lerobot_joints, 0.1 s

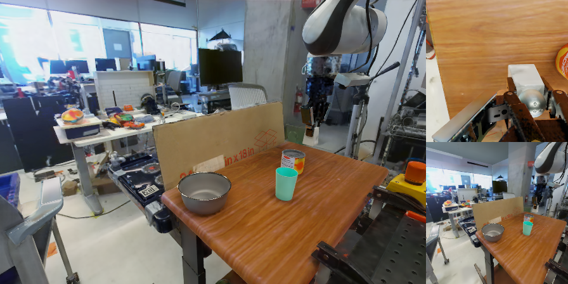R joints -17 28 -3 -114 2 142 -23, 574 -202 103, -1 0 -100, -4 100 0, 30. Camera 255 423 294, 76 -56 -33, -59 -81 -1
{"j1.pos": -16.6, "j2.pos": 28.1, "j3.pos": -2.9, "j4.pos": -114.2, "j5.pos": 2.0, "j6.pos": 142.4, "j7.pos": -23.1, "grip.pos": 34}

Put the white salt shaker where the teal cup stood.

{"j1.pos": -14.2, "j2.pos": 18.4, "j3.pos": -3.0, "j4.pos": -126.6, "j5.pos": 1.4, "j6.pos": 145.2, "j7.pos": -19.7, "grip.pos": 0}
